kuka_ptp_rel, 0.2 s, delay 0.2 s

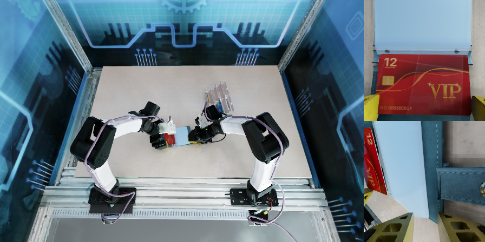R joints 29 107 52 -15 -39 31, 259 -39 20, -8 68 -73, 7 -73 -68, 22. L joints -27 101 53 -25 22 50, 280 93 23, 7 -45 -89, -99 -15 0, 84. Camera -159 -6 953, 50 1 -87, 1 -100 -1

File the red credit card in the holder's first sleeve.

R: GRIP(21.7)
L: GRIP(73.5)
